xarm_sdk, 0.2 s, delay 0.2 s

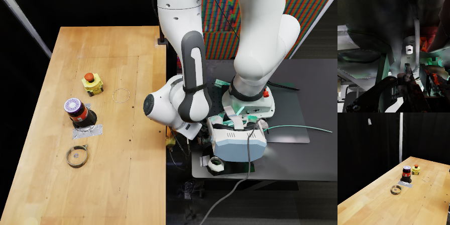R 111 156 33, -72 -3 -70, 0 -100 4, 18. Camera 266 491 865, 3 -45 -89, -100 -6 0
arm.set_servo_cartesian([110.5, 156.0, 32.7, 177.0, 45.9, -2.1])
arm.set_gripper_position(171)

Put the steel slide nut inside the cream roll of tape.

arm.set_servo_cartesian([113.7, 161.2, 24.1, 179.7, 44.9, -0.4])
arm.set_gripper_position(176)
